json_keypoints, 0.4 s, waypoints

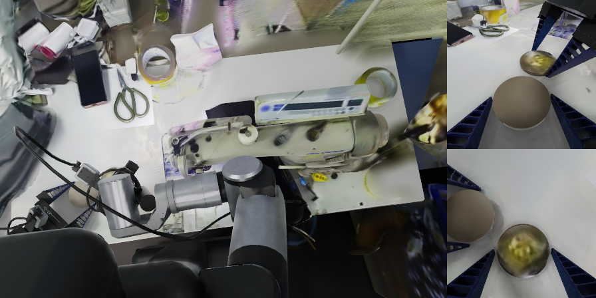R 251 98 12, 31 37 -88, 77 -64 0, 86. L 226 194 7, 61 -72 -33, -76 -65 0, 87. Camera 157 -200 973, 15 -2 -99, -12 -99 0
{"right": {"points": [214.1, 53.6, 117.4, 210.2, 131.7, 12.1, 291.3, 63.8, 11.9]}, "left": {"points": [152.3, 280.0, 45.9, 184.8, 158.9, 6.4, 266.7, 228.5, 6.8]}}

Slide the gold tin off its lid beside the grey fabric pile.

{"right": {"points": [213.8, 52.2, 128.6, 207.8, 131.7, 23.1, 293.1, 60.3, 23.0]}, "left": {"points": [149.8, 282.0, 56.9, 177.0, 157.2, 16.9, 267.8, 233.6, 16.4]}}
